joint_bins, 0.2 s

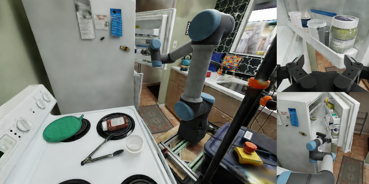R joints -185 -87 118 -188 -112 9, 611 -14 390, 82 -45 -36, -48 -88 0, 85. Camera -249 710 531, 72 -54 -45, -57 -82 6

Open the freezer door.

127 134 127 120 131 126 255
